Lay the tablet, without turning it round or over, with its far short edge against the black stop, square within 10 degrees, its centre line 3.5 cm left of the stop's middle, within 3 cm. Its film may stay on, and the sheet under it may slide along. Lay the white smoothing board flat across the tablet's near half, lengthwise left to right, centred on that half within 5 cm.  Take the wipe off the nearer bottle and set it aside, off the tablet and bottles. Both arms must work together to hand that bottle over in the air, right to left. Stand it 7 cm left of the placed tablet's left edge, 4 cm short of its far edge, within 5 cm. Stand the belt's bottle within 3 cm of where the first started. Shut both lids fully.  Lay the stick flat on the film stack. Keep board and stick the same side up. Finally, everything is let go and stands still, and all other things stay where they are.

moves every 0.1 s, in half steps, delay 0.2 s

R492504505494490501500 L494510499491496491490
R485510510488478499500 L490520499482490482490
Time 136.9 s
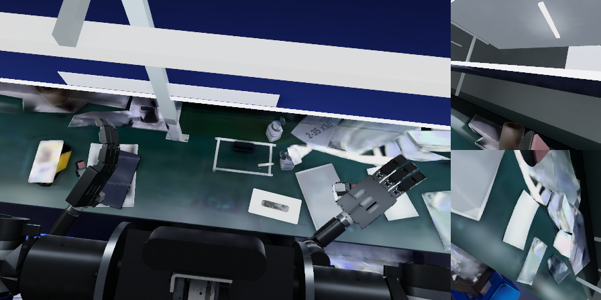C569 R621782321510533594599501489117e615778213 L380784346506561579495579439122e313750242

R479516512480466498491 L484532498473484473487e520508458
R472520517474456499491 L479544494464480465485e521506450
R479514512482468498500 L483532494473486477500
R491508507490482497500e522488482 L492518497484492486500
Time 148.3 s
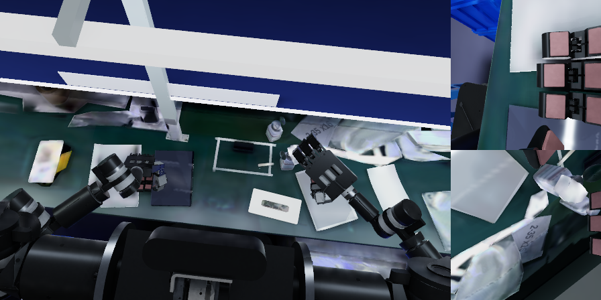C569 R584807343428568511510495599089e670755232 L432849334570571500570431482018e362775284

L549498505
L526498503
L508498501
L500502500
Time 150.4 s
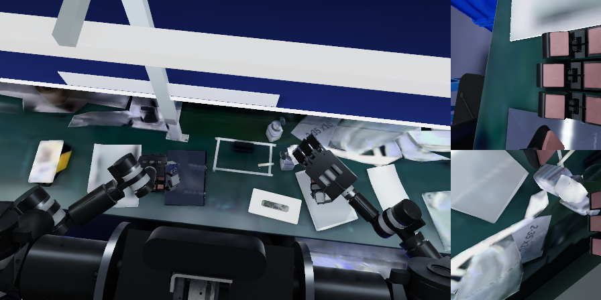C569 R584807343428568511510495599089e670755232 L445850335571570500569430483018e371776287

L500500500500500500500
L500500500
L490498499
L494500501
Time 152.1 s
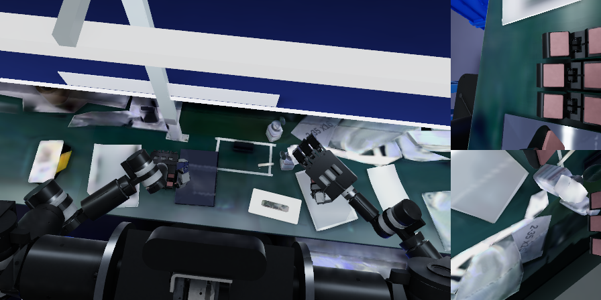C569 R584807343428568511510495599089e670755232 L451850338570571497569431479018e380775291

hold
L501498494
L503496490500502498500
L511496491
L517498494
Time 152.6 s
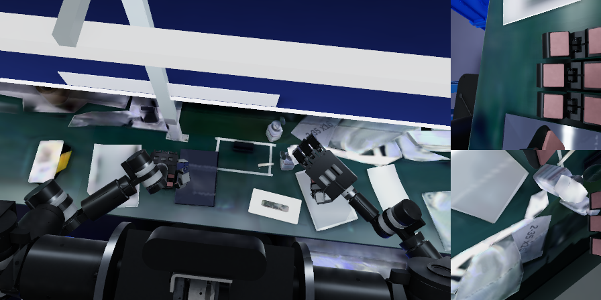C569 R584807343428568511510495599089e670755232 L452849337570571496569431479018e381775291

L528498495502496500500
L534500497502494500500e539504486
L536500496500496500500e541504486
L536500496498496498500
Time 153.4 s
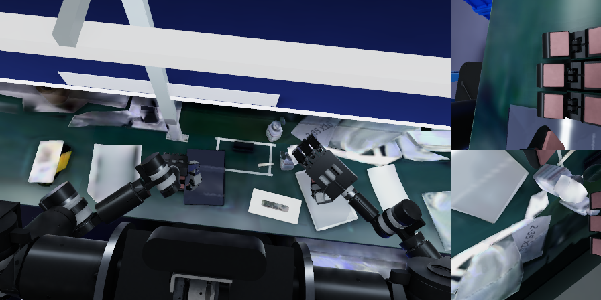C569 R584807343428568511510495599089e670755232 L464849336571571500569430482018e392775289

L545500505
L545498505
L545498507500504500500
L545500507500506500500
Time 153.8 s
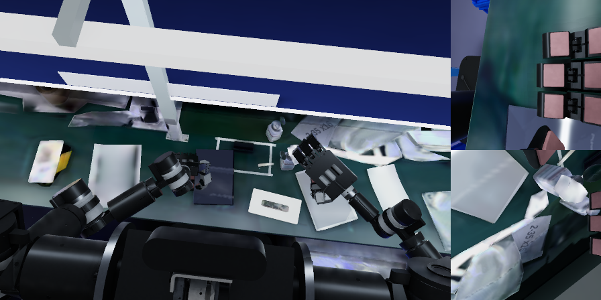C569 R584807343428568511510495599089e670755232 L475849337571571500569430482018e403772291

L541500508500506500500e542486502
L537498506
L520498502
L504500502
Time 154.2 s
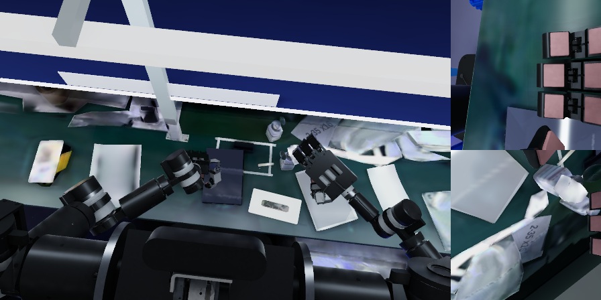C569 R584807343428568511510495599089e670755232 L483849338571571497569431479018e410770292

hold
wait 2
L506498503500506500500
L513498509500508500500
L515498511500506500500
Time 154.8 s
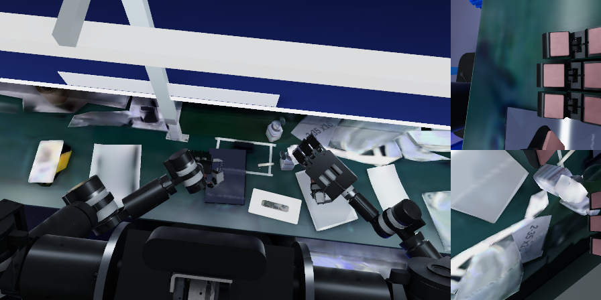C569 R584807343428568511510495599089e670755232 L485849338571571496568430478018e412769292

L515498509498508500500
L509500505
hold
hold
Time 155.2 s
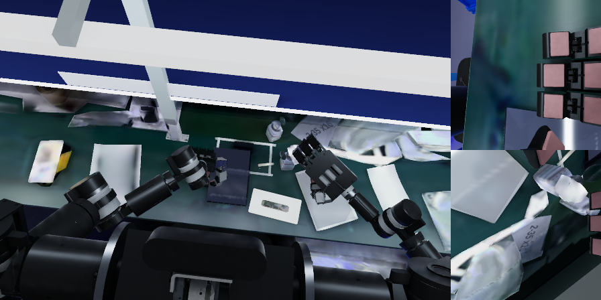C569 R584807343428568511510495599089e670755232 L488849340570571492567430475018e414767294

hold
R501512506500498500500
R503524510500494500500
R503532512500492500500
R504538516502492500500
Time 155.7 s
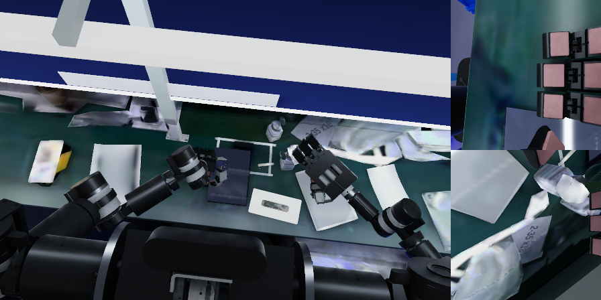C569 R585810344428568509508495600089e669756233 L488849340570571492567430475018e415767294

R501532510
R500526502
R500512500
hold
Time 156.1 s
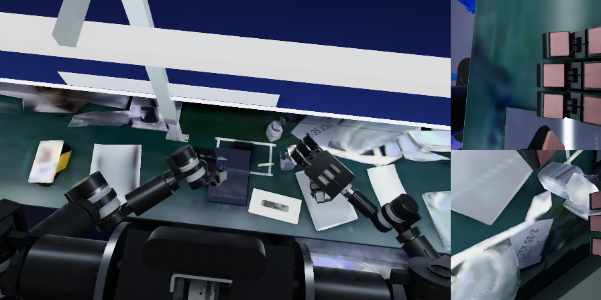C569 R585817346427568507504494600089e667758235 L488849340570571492567430475018e415767294

hold
hold
R498502500
R498504498498500500500
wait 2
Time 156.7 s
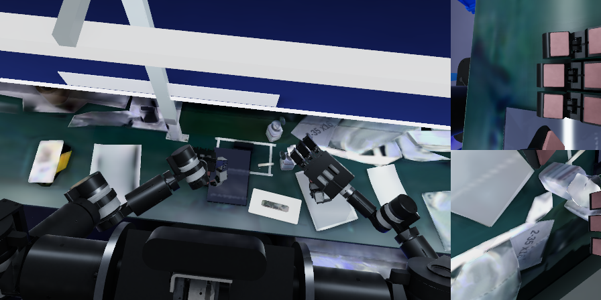C569 R585817346427568507504495600089e666759235 L488849340570571492567430475018e415767294

hold
hold
R498490502 L485486493
R497480506 L471474489
R485486528 L460444484
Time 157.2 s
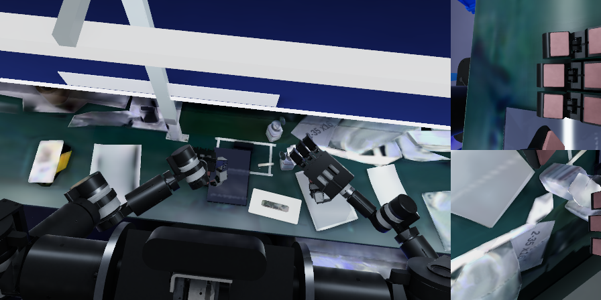C569 R584816346427568506504496600089e666758236 L487847340570571492567430475018e412768294

R473494547 L455414476
R465494554 L465418488497484468511
R466496556 L474430499492470441511
R478508538 L472456503487470447511
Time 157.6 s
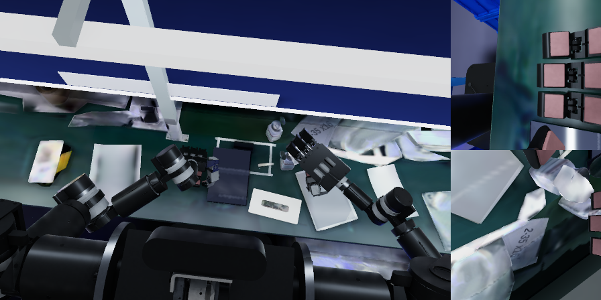C569 R580814354427568506504496600089e664759243 L479831336578562495560423479027e400772291

R488520519 L483474506485472455509
R495526507 L488488503489480471500
R498526502 L492496501492488485500
R498516504500500500493 L494488503488482477507
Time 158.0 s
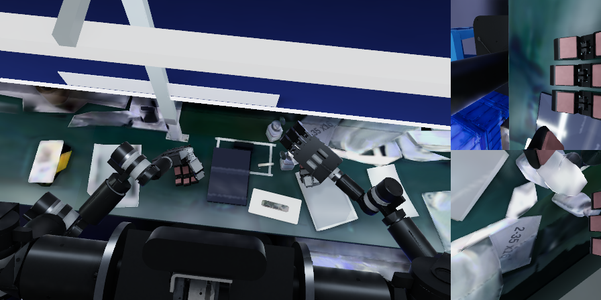C569 R576817359427568506504495600089e661761249 L476824337594534507534406496038e383777283

R497504506500500500493 L492484503483476468506
R495500509500500500490 L490488503481476470508
R495500509500500500489 L490492503481478474508
R497500506500500500490 L494494503486482481500e495504466
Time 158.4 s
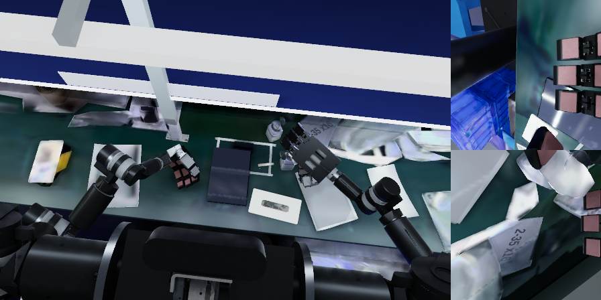C569 R576820361427569506504495600071e658763250 L475820338597513521511401512050e377779276

R499500506500500500489 L494498501489486487500e501504474
R498500504500500500489 L496492500479478476507
R498500502500500500488 L492490505470468467507
Re493506495 L492494503473474473508
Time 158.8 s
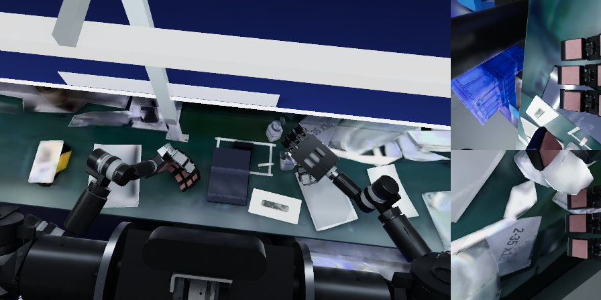C569 R575820362427569506504495600055e658763251 L474819338594502533495403523054e376779270

Re493506493 L494498501480480480506
R504482502 L496498502482482484500
R511464505 L498498500484486486500
R515460507 L496498502476476478508
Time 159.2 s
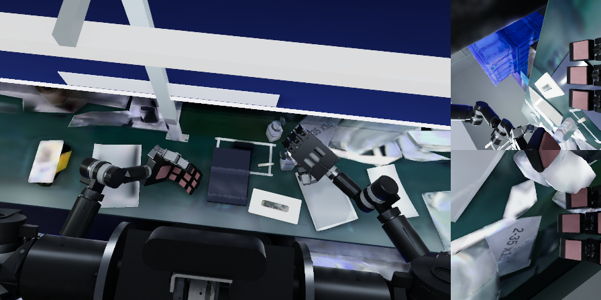C569 R575819362427568506504495600050e658763251 L473817339585492552469413538063e375780261

R515460507 L494498503465466469507
R509476505 L494500501471472475507
R502494504 L496502498478480482506
L498502500480484486500
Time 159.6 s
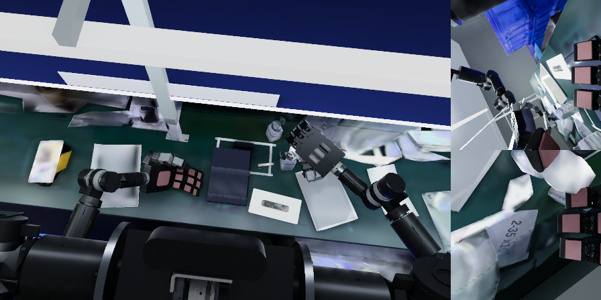C569 R578811363427569506504495600050e663759252 L472816340570490571445430545076e377780255

L498502500483486488500
L496502502474476479507
L494504505463464470507
L496506500467470475507
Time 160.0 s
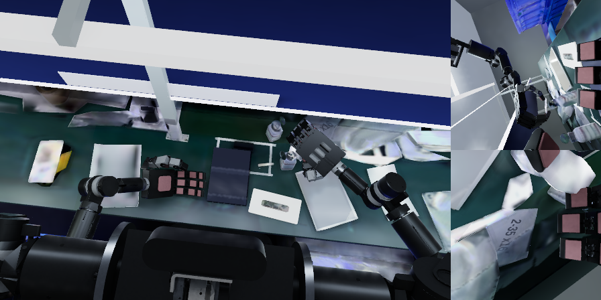C569 R578811363427569506504495600050e663759252 L471816341557495582429447546082e381780249

L498504498476480482506
Re493506493 L498504500480484486500
Re493508493 L498504500485486488500
L496506502474476479506
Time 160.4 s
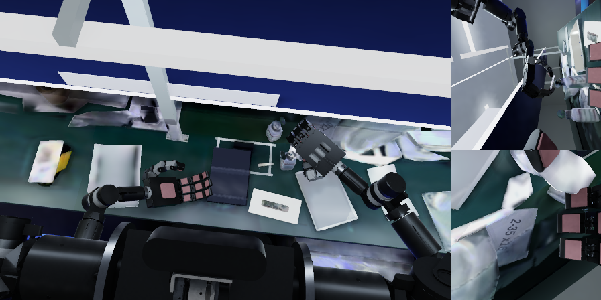C569 R578811363427569506504495600050e663759252 L471817342540506591414469540089e386778242

L494510505459466472506
L498510500465472475507
L500506500476480480506
L498506502480484486500
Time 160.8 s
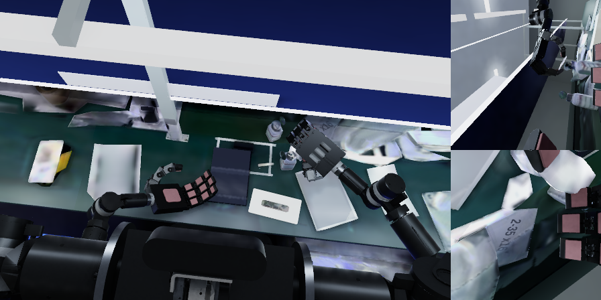C569 R578811363427569506504495600050e662759252 L470819343525521595404491527097e391777237

L498504500485486489500
L496508502472476481507
L496514504459466470507
L496516502452462467511
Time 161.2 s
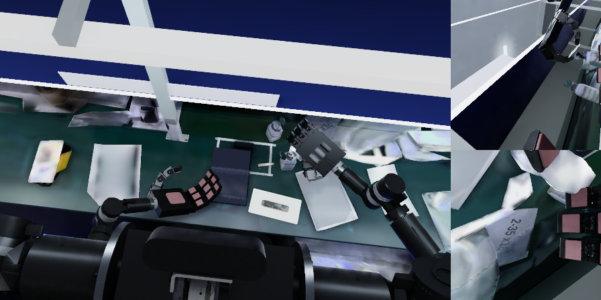C569 R578811363427569506504495600050e662760252 L469820343514535593401506513103e397775234

L496516502450460465510
L498510502465472473500
L500506502480484484500
L500504502491492493500
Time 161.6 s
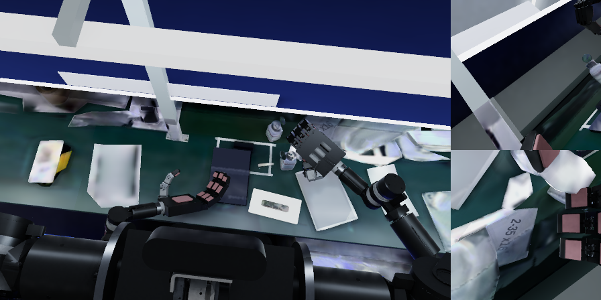C569 R578811363427569506504495600050e662760252 L468824344502564577407529478118e407771229

Le490504497
Le486504497
hold
hold
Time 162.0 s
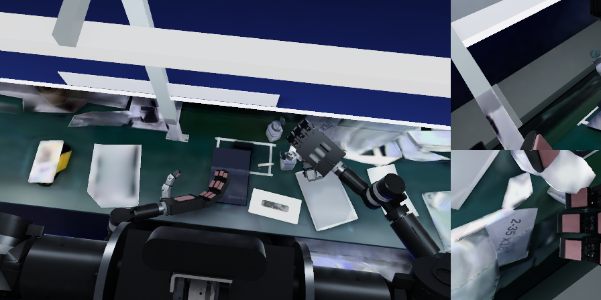C569 R578811363427569506504495600050e662759251 L468824345501568573410532471118e409770228

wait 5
R514498482500496500500
R531496467502494498500
R555494446503490494500
R571492428505484491500
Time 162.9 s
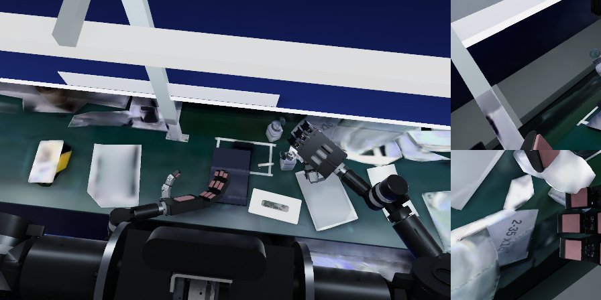C569 R581811360428569505501494600050e665758247 L468824345501568573410532471118e409771228

R559496446505490493500
R541500464502494496500
R537500464500492496500
R540498462502494496500
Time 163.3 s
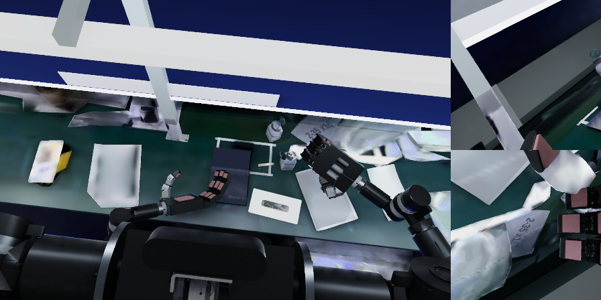C569 R592809348431572500492491599050e673752237 L468824345501568573410532471118e409771228

R544498457501492494500
R548500455501490494500
R541502464502494496500e513482469
R531504473500496496500
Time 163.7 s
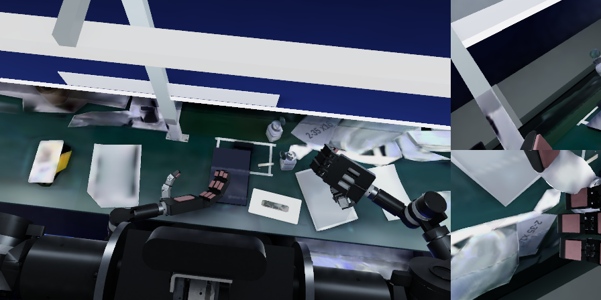C569 R601809338434575497484490598049e677747231 L468824345501568573410532471118e409771228

R542504461499494494500
R557506450499492494500
R544506461500494496500
R530504477498496498500
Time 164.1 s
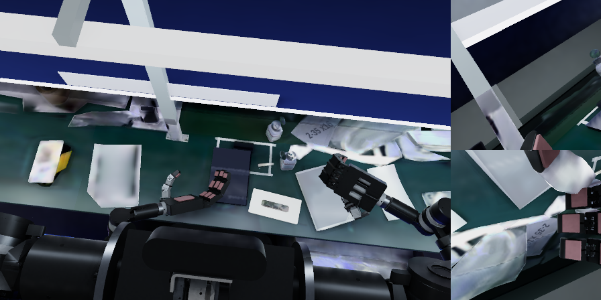C569 R611810329437577493479491597049e680742225 L468824345501568573410532471118e409771228

R541508468498494496500
R556512456497494494500
R546512463498496496500
R534510474498496498500
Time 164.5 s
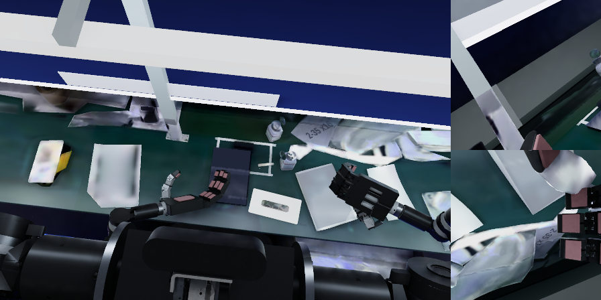C569 R618811323439578490475493596049e682738222 L468824345501568573410532471118e409771228

R537514470
R547516465496498498500
R546518463494498499500
R543516469
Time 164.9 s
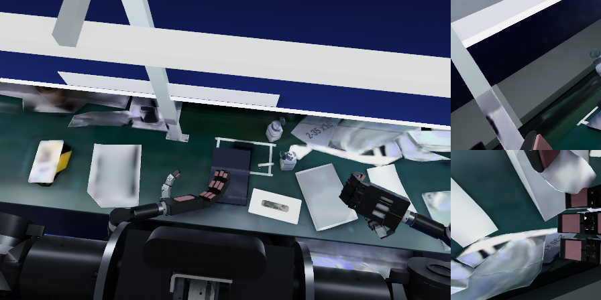C569 R627814316440579487472495596049e684735218 L468824345501568573410532471118e409771228

R539516472496500498500
R536518474
R543522469496502500500
R552526462494504503500
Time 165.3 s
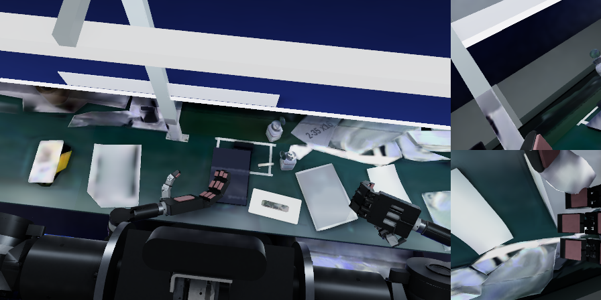C569 R637818308441579484471498596049e685733216 L468824345501568573410532471118e409771228

R541522472
R528516481496502500500
R541524472494506503500
R556532462494508503500
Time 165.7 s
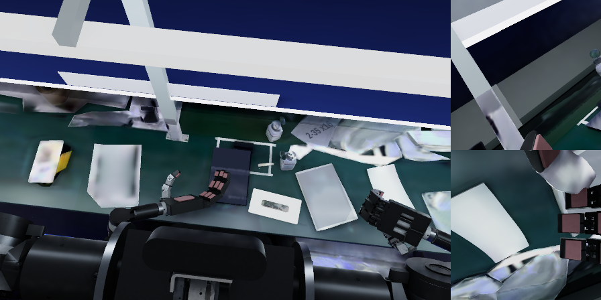C569 R645822302440578482472501596049e684734216 L468824345501568573410532471118e409771228

R543526471496506502500
R526518483498506502500
R528528481496506500500
R532540479496506500500
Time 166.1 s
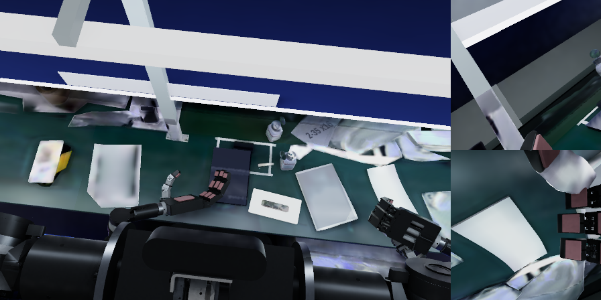C569 R655828296437576483478503597049e683737216 L468824345501568573410532471118e409771228

R521552488
R508558495
R500552500
R498546502
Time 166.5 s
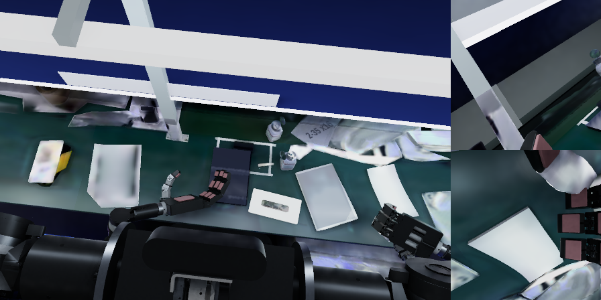C569 R660839292437576483480505598049e679743221 L468824345501568573410532471118e409771228

R500524500500502502517
R500504500500502502517
R502500498500500500517
R504500498500500500513
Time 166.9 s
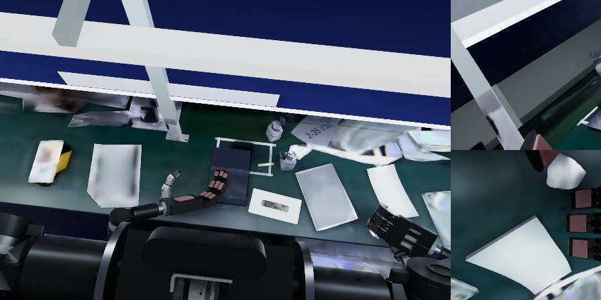C569 R660844292436575484481505598065e675749226 L468824345501568573410532471118e409771228

hold
hold
hold
hold
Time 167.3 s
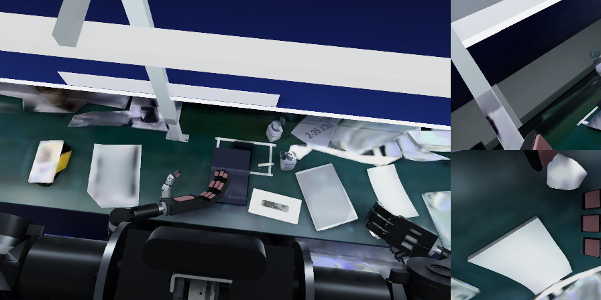C569 R660844292436575484481505598080e676748225 L468824345501568573410532471118e409771228

R500480500
R500458500
R496428502504498498505
R491404509506496497505
R463424536520488496500
R434450567534480495500
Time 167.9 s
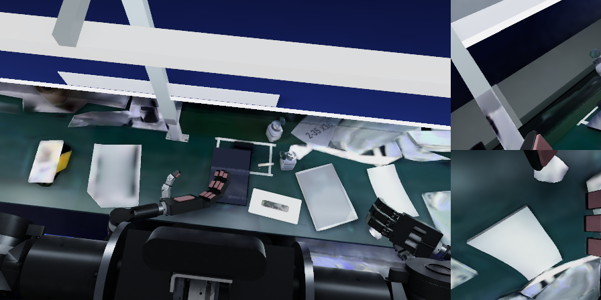C569 R659832293437576485480503598085e681741218 L468824345501568573410532471118e409771228

R420464581536478494500
R415472589540476494500
R413476589542474494508
R413476589540476494508
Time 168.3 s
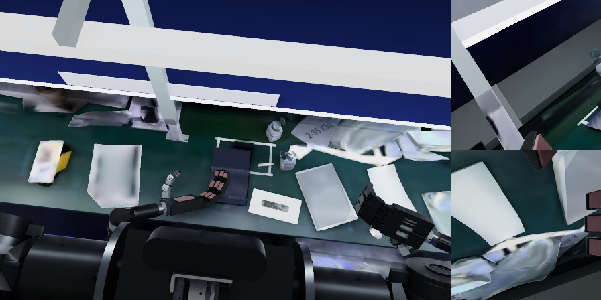C569 R645821308442581495465480592085e681739220 L468824345501568573410532471118e409771228

R413476591540476496500e461552570
R413476591542476496500e456552581
R411474592540476494500
R411474592540476494500
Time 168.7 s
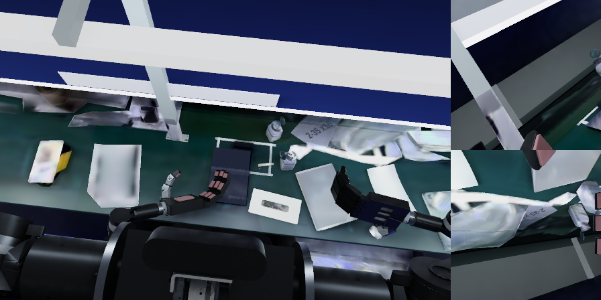C569 R623815330446583514445453569093e673751238 L468824345501568573410532471118e409771228

R413474593542476494507
R413476591540476494507
R418478585536478494500
R425480576532480495500
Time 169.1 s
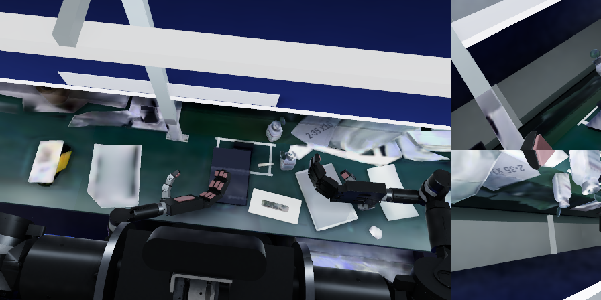C569 R604810350446579530432438540101e662756260 L468824345501568573410532471118e409771228

R442482560526484497500
R455486547520488498500
R474494525508494497500
R493498507
